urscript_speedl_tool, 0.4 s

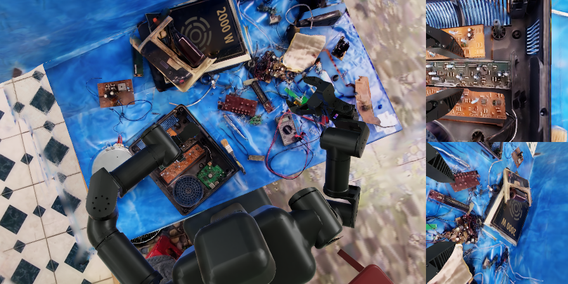R 284 1196 288, -63 59 50, 63 1 78, 94. L -157 1375 75, 0 100 0, 64 0 -77, 54. Camera 1401, 0 100 8, 100 0 0

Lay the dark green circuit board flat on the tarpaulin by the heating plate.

speedl(in_tool([0.000, 0.000, 0.000, 0.00, 0.00, 0.00]), a=5) # right
rq_move(0) # right
speedl(in_tool([-0.001, 0.001, 0.018, 0.00, 0.00, 0.00]), a=5) # left
rq_move(112) # left
